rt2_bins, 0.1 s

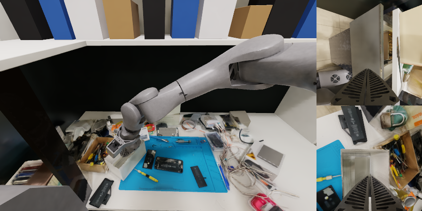R 161 203 296, 20 32 -93, 50 78 37, 2. L -129 440 195, 71 -3 -71, 71 -3 71, 0. Base. Camera -231 26 831, 84 1 -54, 1 -100 -1

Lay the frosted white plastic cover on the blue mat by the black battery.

0 127 129 135 128 128 129 250 128 128 128 128 128 128 255 128 128 128
